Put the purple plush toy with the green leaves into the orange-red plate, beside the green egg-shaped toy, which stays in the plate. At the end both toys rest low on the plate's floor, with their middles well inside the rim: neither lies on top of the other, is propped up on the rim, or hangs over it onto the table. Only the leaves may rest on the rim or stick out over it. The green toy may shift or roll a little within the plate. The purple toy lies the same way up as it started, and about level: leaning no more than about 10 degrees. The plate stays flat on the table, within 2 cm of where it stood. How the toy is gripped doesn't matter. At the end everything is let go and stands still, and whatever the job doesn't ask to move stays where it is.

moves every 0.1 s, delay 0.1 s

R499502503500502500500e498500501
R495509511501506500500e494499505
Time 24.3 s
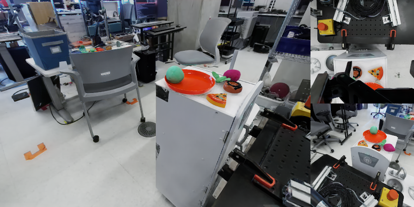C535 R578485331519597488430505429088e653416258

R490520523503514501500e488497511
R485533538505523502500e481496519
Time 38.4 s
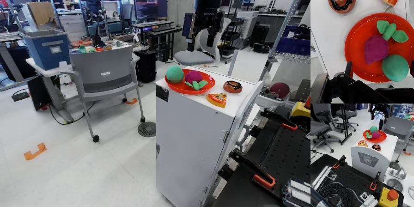C535 R541536377500600500418500442089e619423299

done
